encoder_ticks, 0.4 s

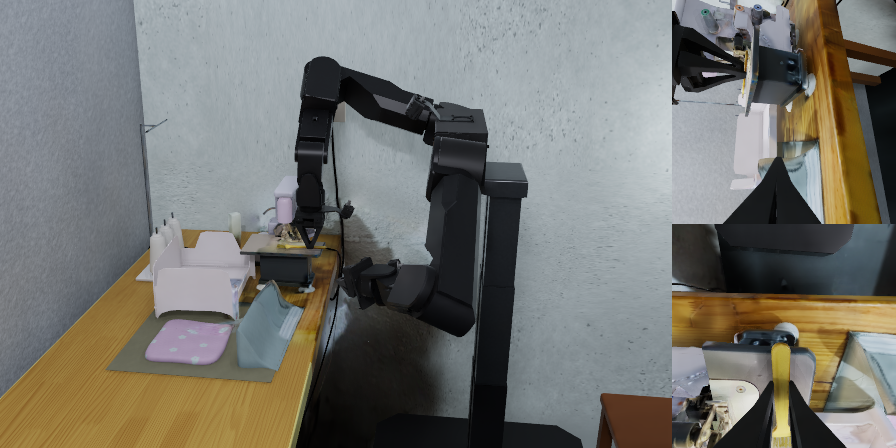R joints 74 179 -63 -101 -9 62 -2, 344 19 125, 2 -1 -100, -7 100 -1, 11. L joints 7 -67 -68 130 -45 13 -24, 250 151 91, 73 -64 -25, -29 4 -95, 0. Camera 40 1715 805, 13 -93 -34, -99 -14 0
2893,4081,1334,901,1944,2753,2028,11,2124,1280,1275,3524,1533,2201,1778,0

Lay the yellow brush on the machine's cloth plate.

2904,4075,1337,908,1935,2753,2033,0,2124,1280,1275,3524,1533,2201,1778,0
